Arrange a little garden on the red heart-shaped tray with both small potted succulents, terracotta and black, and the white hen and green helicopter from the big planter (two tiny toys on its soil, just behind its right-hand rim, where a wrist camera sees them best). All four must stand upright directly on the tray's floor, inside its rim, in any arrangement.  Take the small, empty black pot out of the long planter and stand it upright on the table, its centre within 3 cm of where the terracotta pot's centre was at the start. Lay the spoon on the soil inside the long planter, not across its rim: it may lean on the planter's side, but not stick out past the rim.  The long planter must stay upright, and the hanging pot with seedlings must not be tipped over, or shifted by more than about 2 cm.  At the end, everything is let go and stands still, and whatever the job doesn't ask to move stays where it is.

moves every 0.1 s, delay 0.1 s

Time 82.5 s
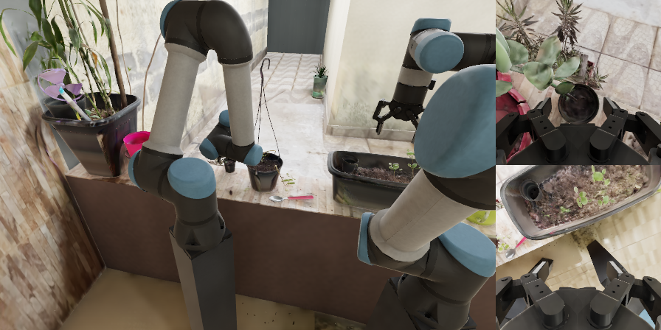C533 R607593424500600498580499440085 L478668511494591542599501512078

L500503504
L500503504
L501502504
L501501503
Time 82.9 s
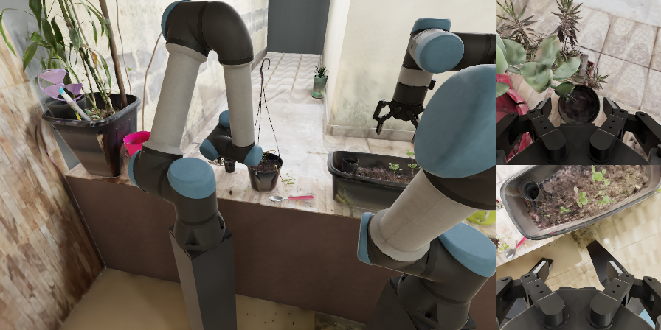C533 R607593424500600498580499440085 L478669512494591542599501512078

L501500503
L501499503
L500499502
L500499502
hold
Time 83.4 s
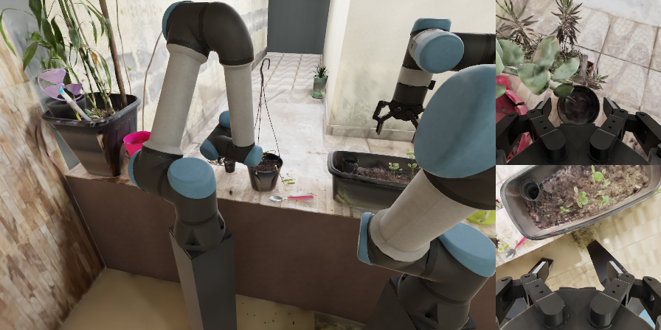C533 R607593424500600498580499440085 L478669512494591542599501512078

hold
hold
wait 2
L500500500500500500460
L500500500500500500460
